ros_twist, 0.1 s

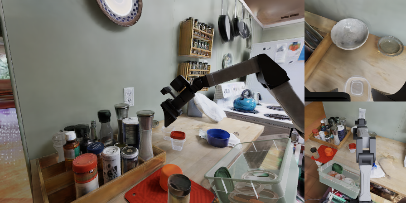R 509 250 91, 62 30 -73, 43 -90 0, 74. Camera 60 764 336, 74 -65 -19, -66 -75 1

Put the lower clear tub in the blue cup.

twist: {linear: {x: 0.000, y: 0.000, z: 0.000}, angular: {x: 0.00, y: 0.00, z: 0.00}}
gripper: {position: 0.073}
